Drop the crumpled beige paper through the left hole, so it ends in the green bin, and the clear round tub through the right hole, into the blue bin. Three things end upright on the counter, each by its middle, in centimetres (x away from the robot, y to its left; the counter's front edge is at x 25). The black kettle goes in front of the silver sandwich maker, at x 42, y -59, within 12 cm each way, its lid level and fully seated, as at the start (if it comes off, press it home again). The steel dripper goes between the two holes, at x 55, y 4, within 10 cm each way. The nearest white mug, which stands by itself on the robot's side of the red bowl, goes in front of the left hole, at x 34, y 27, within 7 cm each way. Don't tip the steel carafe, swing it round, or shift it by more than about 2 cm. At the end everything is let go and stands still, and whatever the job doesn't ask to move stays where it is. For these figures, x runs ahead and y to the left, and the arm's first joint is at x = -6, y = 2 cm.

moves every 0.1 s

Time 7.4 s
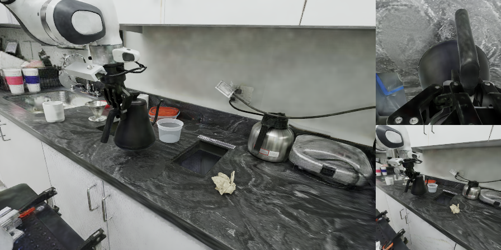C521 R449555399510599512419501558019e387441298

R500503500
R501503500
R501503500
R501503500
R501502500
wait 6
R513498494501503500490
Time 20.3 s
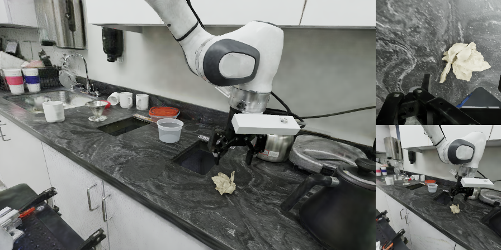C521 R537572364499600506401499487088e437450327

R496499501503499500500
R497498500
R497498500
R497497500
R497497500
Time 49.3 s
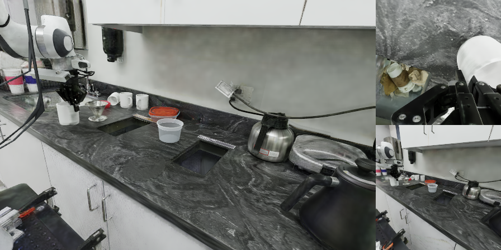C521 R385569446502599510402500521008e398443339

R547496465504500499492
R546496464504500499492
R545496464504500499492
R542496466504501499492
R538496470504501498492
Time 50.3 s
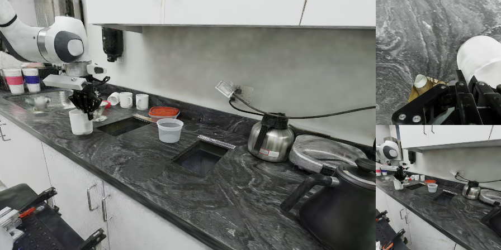C521 R407571429503599511402500521008e397440325

R510509495503500499492
R508509497503500499492
R507510499503500499492
R506511500503500499492
R506512500
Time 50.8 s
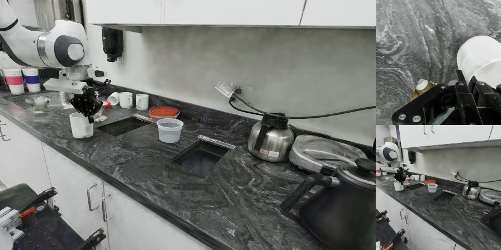C521 R407573428502599511402500521008e398440326

R506511501
R506508501
R506505501
R507503501
R507502501503500499492
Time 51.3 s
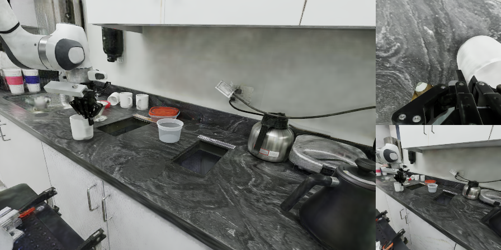C521 R407575428502599511402500521008e398440328

R507502501503500499492
R506502500
R504502499
R502501499
hold
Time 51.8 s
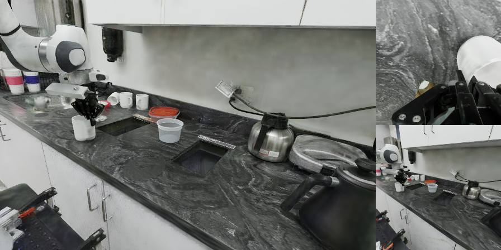C521 R409576428503599514402500521008e398440328

hold
hold
hold
R499499501500500500534
R499499501500500500534
R499498500500500500532
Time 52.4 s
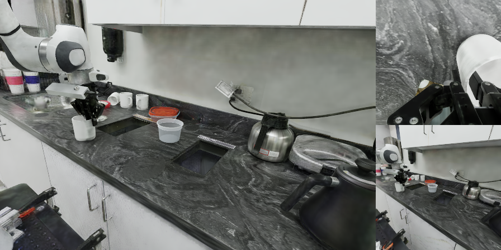C521 R409576429503599514402500521024e398440327

R499497499499500500523
R498478496499500500513
R497458494
R495450505501503504500
R492449517503506509500
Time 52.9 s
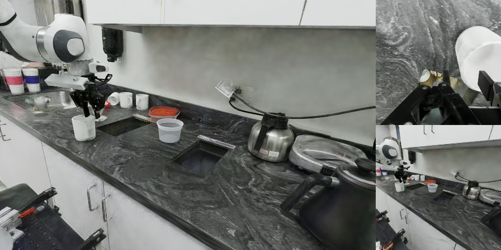C521 R410566431503599516402499522042e397439322

R490461528504508513500
R489475536504509515500
R489485540503509515500
R488495545503509516500
R487501549503509517500
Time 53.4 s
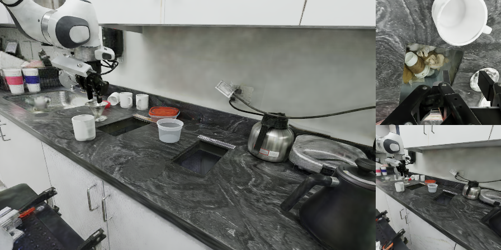C521 R407554443490596526407482532042e397439322

R488504548503509517500
R489509551503509518500
R489512553504509518500
R490514551504508517500
R492514539502505512500
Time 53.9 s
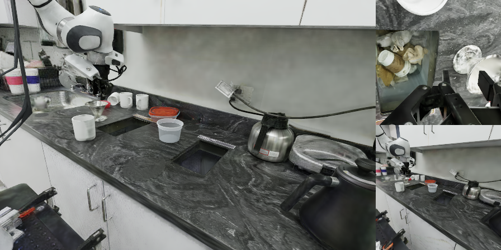C521 R405554459475591533417462540042e401442334

R493515534502505510500
R493514530502505509500
R492513528502504509500
R492513525501504508500
R492512523501503507500
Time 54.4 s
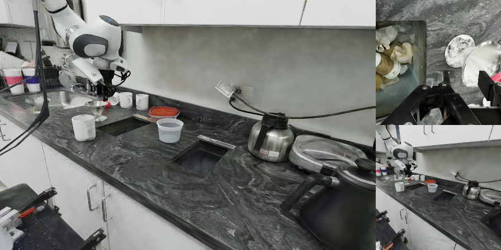C521 R404557467469588537422454543042e404444342

R492511520501503507500
R492510518501503506500
R493510517501502506500
R493510516501502505500
R493509515501502505500
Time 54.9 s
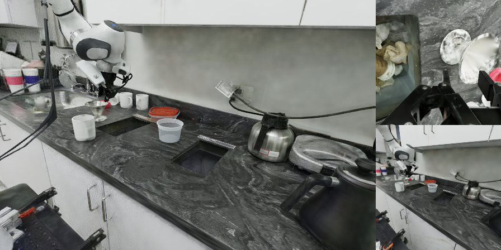C521 R404559471466586539426450545042e405446346

R493509512501502505500
R493507510501501504500
R493507507500501503500
R494506506
R494506506
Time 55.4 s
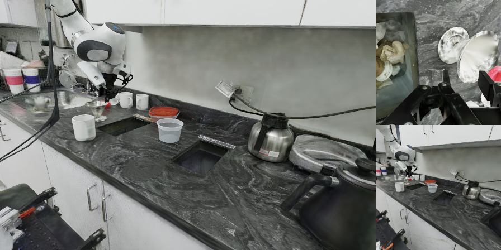C521 R403559473465585539427449545042e405447348

R494506505
R495505505
R498504503
R500502502
hold
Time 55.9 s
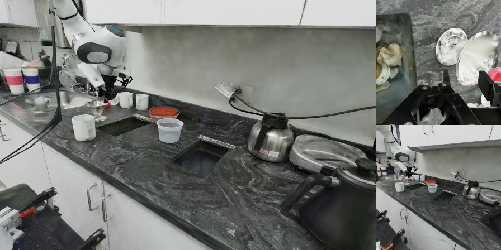C521 R402561474463584539428448545042e406448350

hold
hold
R499499499
R499499498
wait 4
R496511505
R493521509
R492527513
R491530515
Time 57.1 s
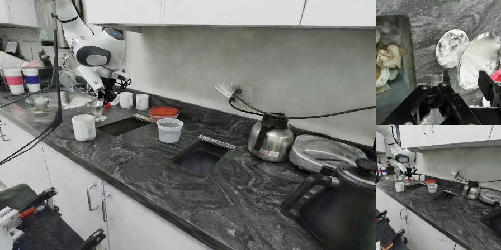C521 R400565475463584539428447546042e406449352

R492527516
R492523516
R493518515
R494514513
R496511511
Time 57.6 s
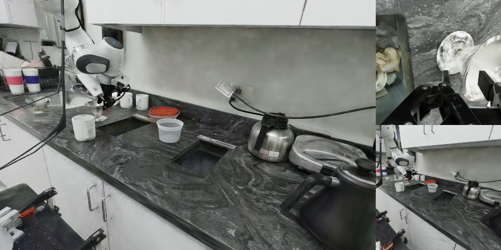C521 R398572478463584539428448546042e407453358

R497510510
R496510509
R496511509
R496511509
R497509508
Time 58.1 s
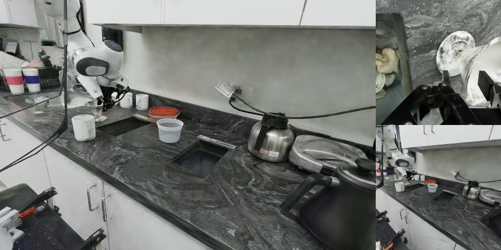C521 R397574480463584539429447546042e407454360

R498507507
R498505506
R499503505
R499503504
R500502503
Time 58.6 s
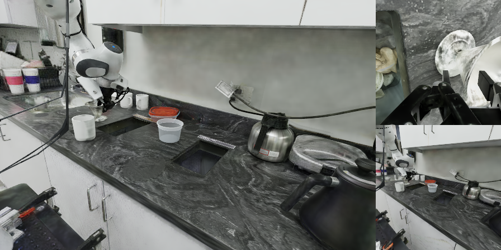C521 R396575481463584539428447545042e407455361

R501502501
R501501500
hold
hold
hold
R501499499500500500460
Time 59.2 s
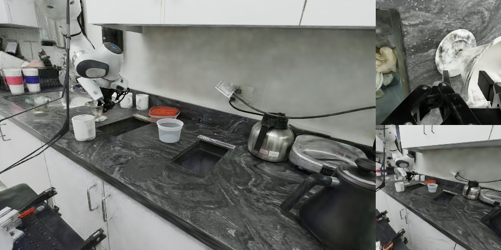C521 R396576482463584539428447545040e407456362

R500499499500500500460
R500499499500500500461
R500499499500500500472
R500499499500500500482
R500499499500500500491
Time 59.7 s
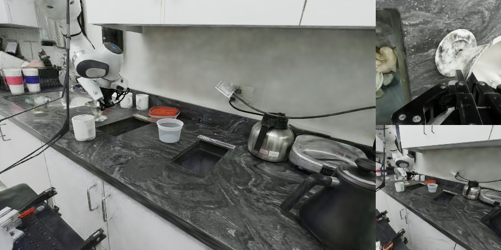C521 R396576482463584540428447545008e407455362

R500499499500500500491
R500499499500500500491
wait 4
R500483499
R500467499
R500468499
R498475497
R498487495
R498497493497500501491
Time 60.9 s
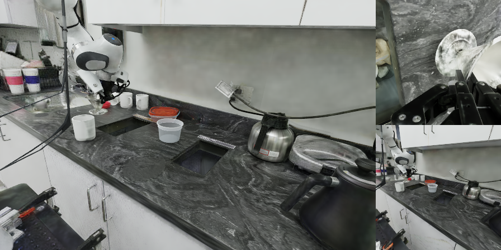C521 R396567483463583542428446544008e406453358

R499502493496500500491
R500502494
R500500496
R499498498
R499498499
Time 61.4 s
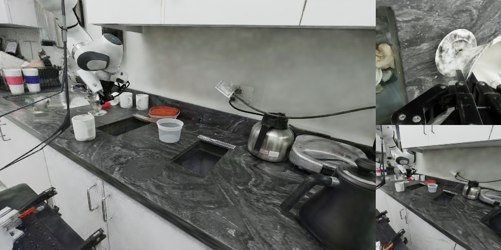C521 R396568482464585539428448546008e406453358

R499498499
hold
hold
hold
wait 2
R512500492
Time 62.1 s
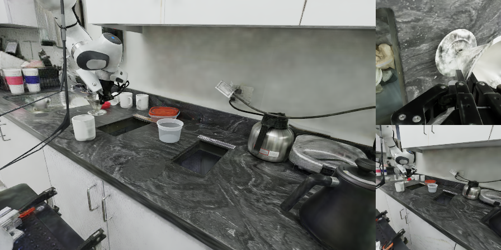C521 R396568481464585539428448546008e406452357

R524500483
R535500474
R540498469
R541497468
R539496468
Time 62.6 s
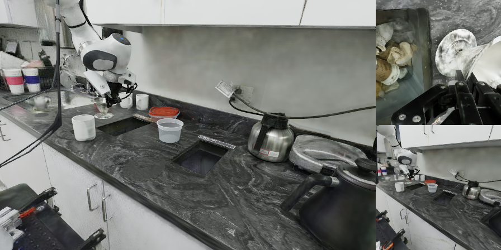C521 R409569472465585538428449547008e408450353

R537496468503499501491
R536497469503499501491
R536497469503498501491
R536497470
R537497470
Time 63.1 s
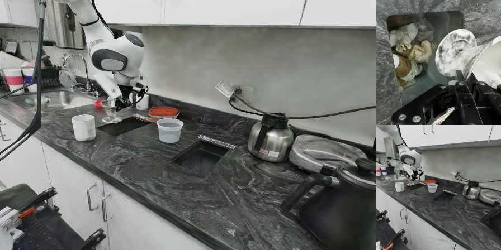C521 R424568461464585538428449547008e411447346

R537497471
R537497472
R536497472
R536496473
R537497473
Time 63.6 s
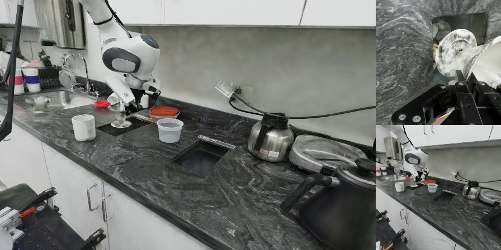C521 R439568449464585538429448547008e413445341

R537497472
R538497472
R538498472
R536498474
R532499477
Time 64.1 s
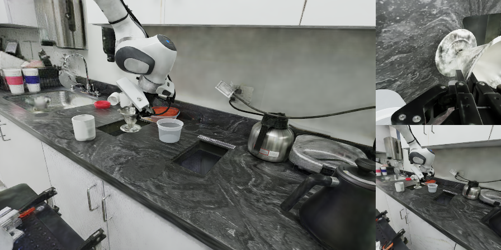C521 R453568438463584539429447547008e415444338

R523499484
R516505490
R511510494
R509513496
R509514498
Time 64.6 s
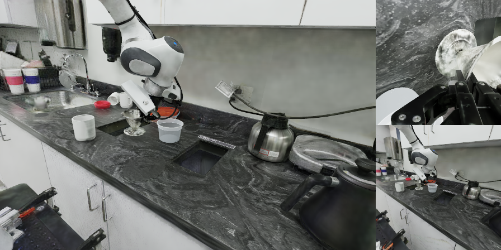C521 R458569433463584539429447547008e416444337

R510513500
R509514503
R508514504
R508515506
R508515507
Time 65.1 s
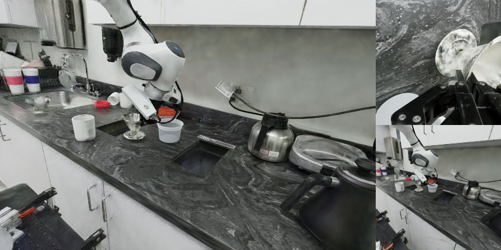C521 R458573432462585538429447546008e418445338

R508513508
R509510508503500498491
R509508509503501498491
R510506509503501498491
R509505509503500498491
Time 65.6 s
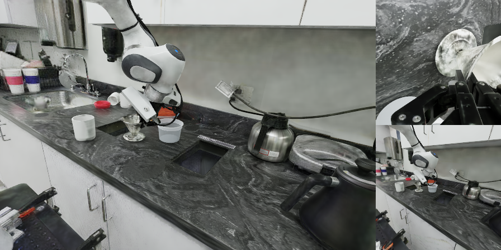C521 R458574431462584538429447546008e418445339

R509505509503500498491
R508505508
R506504507
R503502506
R501500504
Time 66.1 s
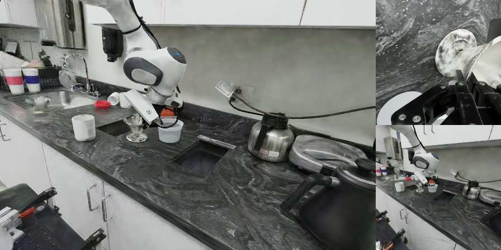C521 R460576433463584540428447545008e420446340

R500499502
hold
hold
hold
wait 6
R499499499500500500533
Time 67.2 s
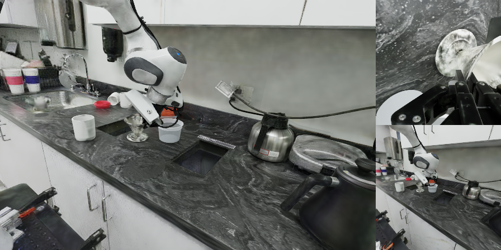C521 R460576434463584540428447545009e420447341

R499499499500500500533
R499498498500500500532
R500497498500500500522
R508479490500500500512
R517462481
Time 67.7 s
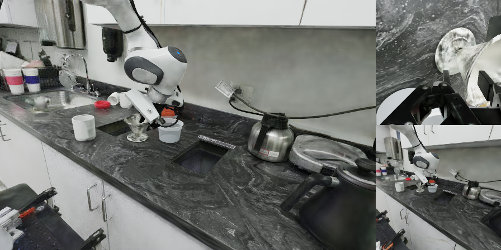C521 R461574434464584540428447545042e420446340

R528461481497503495500
R536465483494506490500
R540476490491508486500
R542486496490509483500
R532495500492508487500
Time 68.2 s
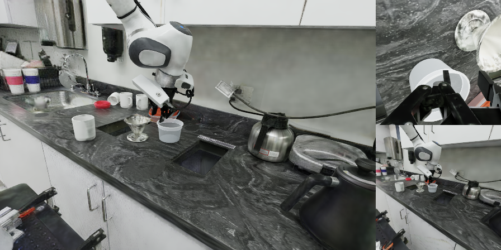C521 R476563429480591537424461553042e416443333

R530498502492508487500
R529499502493508487500
R530499502493508486500
R522500503495506490500
R519501502496505492500
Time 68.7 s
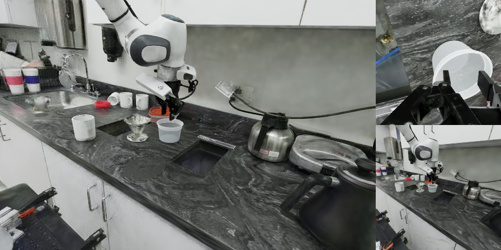C521 R485561430497595532424477561042e416443333

R518502502496504493500
R519503501496504493500
R517503502496504494500
R516504503497504494500
R515504503497504495500
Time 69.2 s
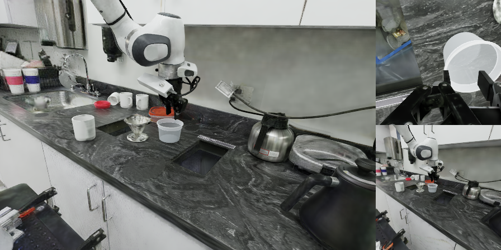C521 R490560429505595530425484564042e416443334

R515504504497504495500
R515504503497503495500
R512505504497502496500
R509505504498502497500
R506505504498502498500
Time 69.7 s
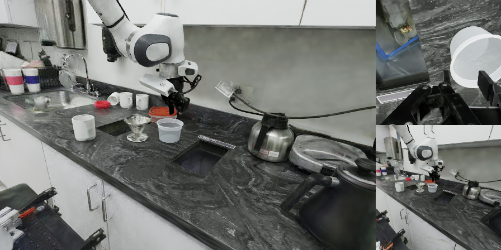C521 R493560429510595529426488566042e416443334

R505505503
R505505503
R505505503
R504505503
R503504502
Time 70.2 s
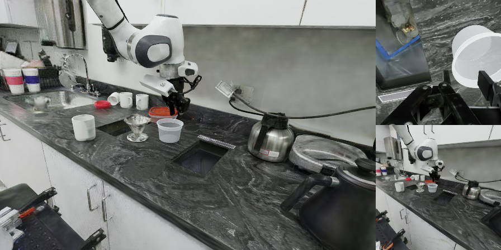C521 R494561430511596527426490567042e417444335

R502502501
hold
hold
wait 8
R501513502
R502524505
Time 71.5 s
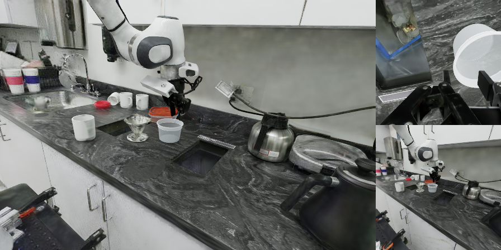C521 R494562430512596527427490567042e417445337

R503531506
R504535508
R503532510
R503527511
R503521512
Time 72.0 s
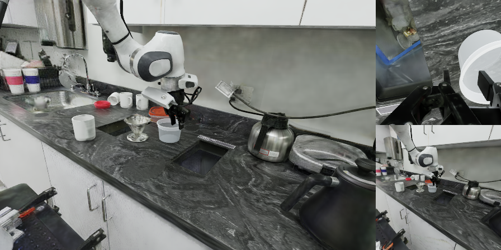C521 R495572431512596525427491568042e421447342

R503516511
R503512510
R503511509
R503512509
R503513509
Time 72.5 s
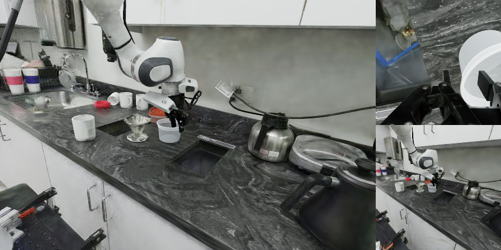C521 R496575432512596525427491568042e423449345

R502513509
R502510508
R502507507
R502504506
R502503506
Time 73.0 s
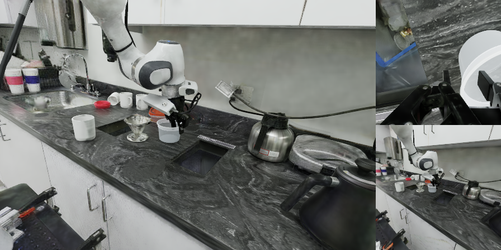C521 R496578433512596526427491568042e424450346

R502503504
R502503502
R502502501
hold
hold
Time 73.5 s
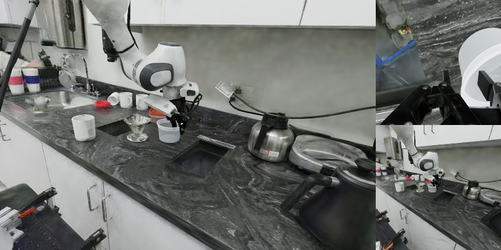C521 R496579434512596527426490567042e425451347

hold
hold
hold
R499500499500500500460
R499500499500500500460
R499500499500500500462
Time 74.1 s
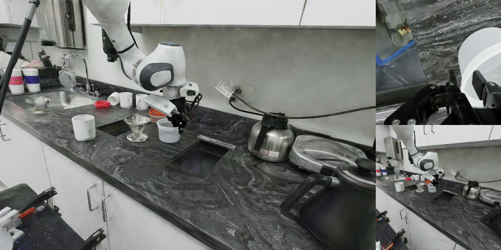C521 R496578435512596527426490567022e425451347

R499500499500500500472
R499500499500500500483
R499500499500500500493
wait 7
R499484498
R499468498
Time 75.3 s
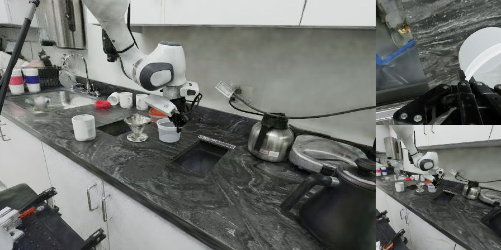C521 R497577435512595527426490567004e424451347

R499469498
R498474497
R499484496
R499492495
R500497494
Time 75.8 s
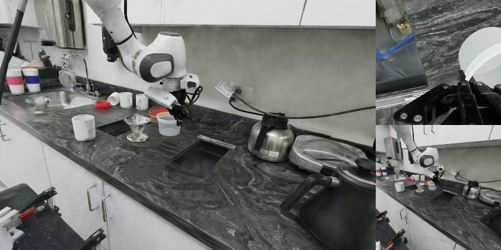C521 R496571436512595529426489566003e422449344

R500497494
R500496496
R499496498
R498497500
R498498501
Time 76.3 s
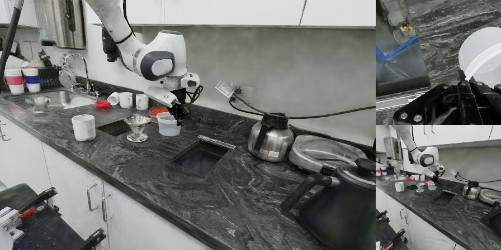C521 R496570434512596527426490567003e422448343

hold
hold
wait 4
R510501489503500503497
R519502478506500507497
R526502469508499509497
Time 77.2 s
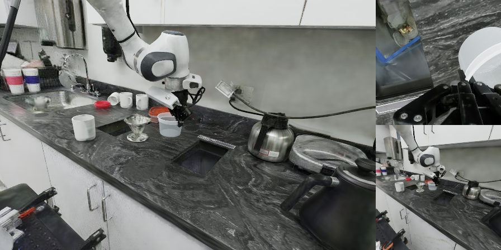C521 R499571431509595529428486568003e423448342

R530502464510498510497
R530501465511498511497
R527500470512498510497
R528499474512498510497
R529500476513498510497
